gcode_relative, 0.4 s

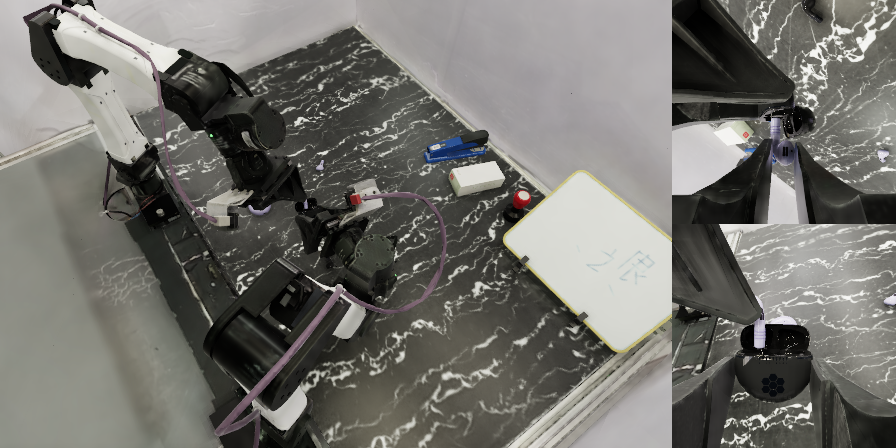R 232 -51 165, 3 100 3, 96 -2 -27, 50. L 212 -20 194, 20 -44 -87, -38 79 -49, 13. Camera 13 -445 831, 30 45 -84, 83 -56 0

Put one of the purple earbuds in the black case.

T1 G91 G1 X0.0 Y0.0 Z0.0 A0.0 B0.0 C0.0 S6.6
T2 G91 G1 X0.7 Y-3.7 Z-3.1 A0.0 B0.0 C0.0 S0.0
